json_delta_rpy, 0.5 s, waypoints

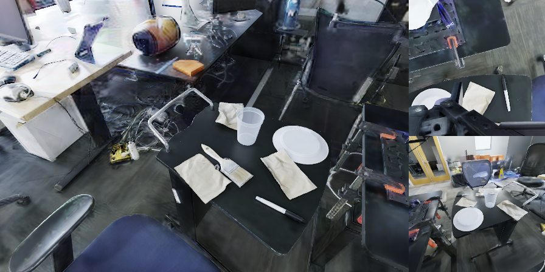R 251 172 476, -27 8 -96, 28 96 0, 88. Camera 425 588 577, 32 -64 -70, -90 -44 -1

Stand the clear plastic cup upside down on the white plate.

{"arm": {"position": {"x": 113.8, "y": -111.4, "z": -133.7}, "rotation": {"roll": 15.6, "pitch": 16.0, "yaw": -29.5}}}
